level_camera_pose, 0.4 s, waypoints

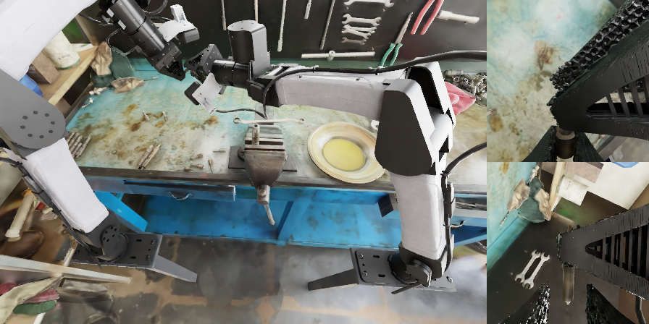R -143 293 498, -86 16 49, -31 -92 -25, 28. L -174 301 481, 30 92 24, 61 1 -79, 13. Camera 563, -2 83 56, 100 3 0
R464573375414516549469408475028 L456575370530592524561501421013

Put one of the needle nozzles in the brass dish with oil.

R464573375414516549469408475000 L456575370530592524561501421000
